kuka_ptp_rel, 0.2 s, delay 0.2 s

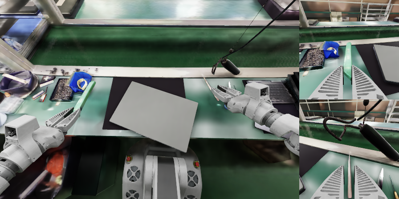R joints -66 -21 -3 -90 7 -47 28, 491 -228 44, 79 33 -52, 39 -92 0, 29. L joints 103 35 -29 -124 -38 56 -11, 311 416 86, 84 -10 -53, -12 -99 0, 23. Base. Camera 144 77 554, 46 5 -89, 7 -100 -1

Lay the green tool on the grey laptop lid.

R: GRIP(30.6)
L: PTP_REL {A1 -1.68, A2 -0.71, A3 4.84, A4 -2.39, A5 0.00, A6 0.94, A7 2.22}
L: GRIP(9.0)
